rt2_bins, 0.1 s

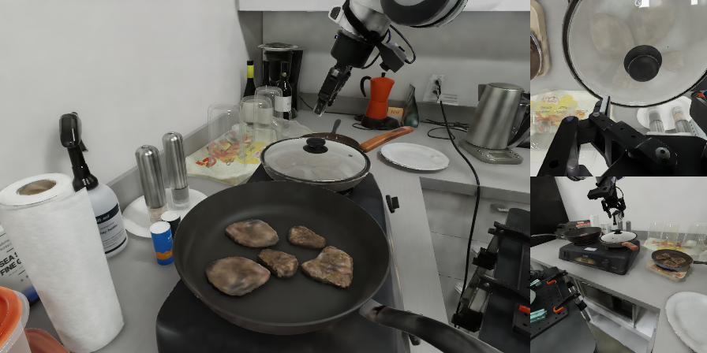R 588 55 288, 33 9 -94, -27 96 0, 88. Camera 257 649 481, 56 -68 -48, -77 -64 1

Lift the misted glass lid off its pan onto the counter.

0 129 128 124 128 128 128 0
